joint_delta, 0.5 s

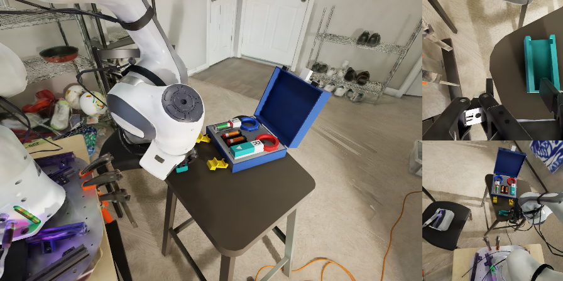R joints -74 16 50 -155 33 151 50, 355 -58 -27, 4 47 -88, 97 -22 -7, 56. Camera 223 -494 441, 41 65 -64, 86 -52 3

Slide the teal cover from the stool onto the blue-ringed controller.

R385818433689492240311499
